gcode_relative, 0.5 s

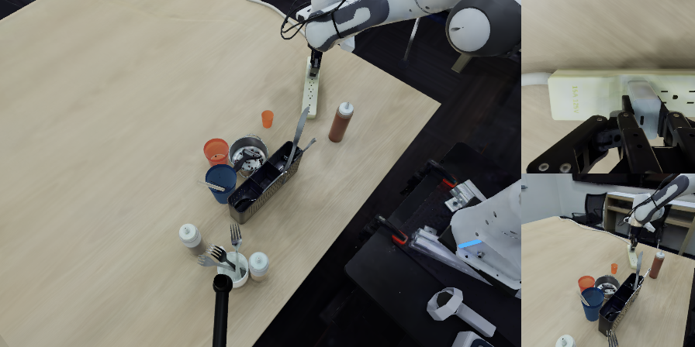R 687 -119 56, 0 0 -100, -62 79 0, 23. Camera 211 593 921, 32 -32 -89, -69 -72 0

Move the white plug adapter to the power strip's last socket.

G91 G1 X-1.6 Y1.9 Z-2.6 A-3.7 B-2.8 C0.1 S0.3
